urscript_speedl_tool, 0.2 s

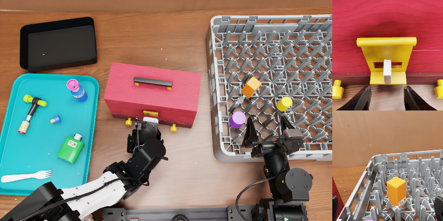R 275 713 221, -9 2 100, 99 11 8, 88. L -48 833 237, 11 54 84, 99 2 -15, 30. Camera 907, 1 94 33, 100 -1 0

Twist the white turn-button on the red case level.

speedl(in_tool([0.000, 0.000, 0.000, 0.00, 0.00, 0.00]), a=5) # right
rq_move(0) # right
speedl(in_tool([0.013, 0.005, 0.020, -0.03, 0.02, -0.03]), a=5) # left
rq_move(167) # left
